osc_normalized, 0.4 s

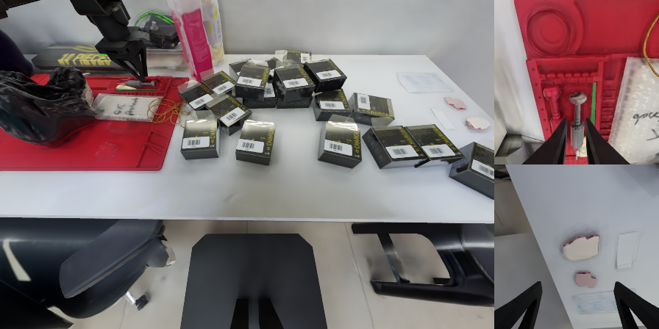R 495 -557 82, 17 -2 -99, 14 99 1, 71. L 656 318 40, 0 0 -100, -100 5 0, 18. Base. Camera 220 24 299, 49 0 -87, 0 -100 0

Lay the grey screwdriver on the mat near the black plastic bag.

[0.000, 0.000, 0.000, 0.000, 0.000, 0.000, -0.44, 0.004, -0.018, -0.074, 0.002, -0.007, -0.019, 0.65, 0.000, 0.000, 0.000]
